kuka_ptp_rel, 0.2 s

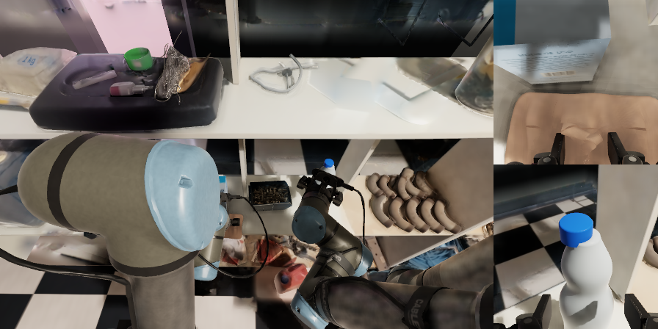R joints -39 -96 -154 -5 35 72, 474 -257 211, 73 -42 -54, -50 -87 -1, 70. L joints -99 -120 -146 14 94 -9, 399 101 28, 34 0 -94, 0 -100 0, 42. Camera 58 3 868, 60 1 -80, 1 -100 0

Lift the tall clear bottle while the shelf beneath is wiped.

R: PTP_REL {A1 -2.11, A2 -3.54, A3 0.82, A4 5.54, A5 0.64, A6 -3.46}
R: GRIP(70.2)
L: GRIP(0.9)
